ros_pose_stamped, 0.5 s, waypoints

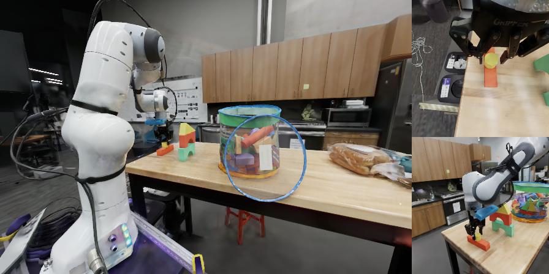R 495 317 64, -1 -1 -100, 25 -97 1, 55. Camera -163 -468 308, 81 55 -21, 55 -83 -4
pose: {position: {x: 0.4953, y: 0.3168, z: 0.0643}, orientation: {x: 0.992, y: 0.126, z: -0.007, w: 0.005}}
gripper: {position: 0.0549}

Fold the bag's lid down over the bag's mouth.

pose: {position: {x: 0.4851, y: 0.3125, z: 0.1402}, orientation: {x: 0.993, y: 0.119, z: -0.005, w: 0.008}}
gripper: {position: 0.0882}
